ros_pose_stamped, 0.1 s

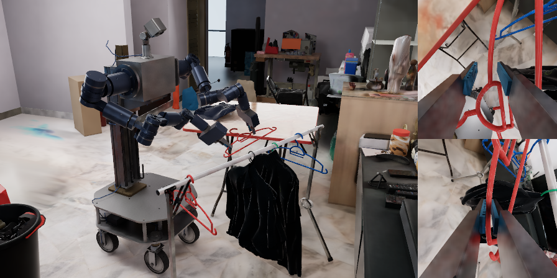R 527 116 335, 62 43 -65, 77 -19 61, 7. L 585 286 389, 8 45 -89, 84 -51 -17, 31. Base. Head 17 54. Camera 1381 -1580 1073, -47 81 -34, 86 50 0
right_pose: {position: {x: 0.5266, y: 0.1161, z: 0.3353}, orientation: {x: 0.653, y: 0.631, z: 0.413, w: 0.067}}
right_gripper: {position: 0.0074}
left_pose: {position: {x: 0.5847, y: 0.2860, z: 0.3890}, orientation: {x: -0.856, y: -0.462, z: -0.147, w: 0.181}}
left_gripper: {position: 0.0305}
base: {forward: 0.0000, left: 0.0000, turn_left: 0.000}
head: {pan: 0.297, tilt: 0.939}

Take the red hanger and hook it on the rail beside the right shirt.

right_pose: {position: {x: 0.5269, y: 0.1158, z: 0.3356}, orientation: {x: 0.653, y: 0.631, z: 0.413, w: 0.067}}
right_gripper: {position: 0.0000}
left_pose: {position: {x: 0.5846, y: 0.2861, z: 0.3891}, orientation: {x: -0.855, y: -0.463, z: -0.148, w: 0.182}}
left_gripper: {position: 0.0296}
head: {pan: 0.296, tilt: 0.937}
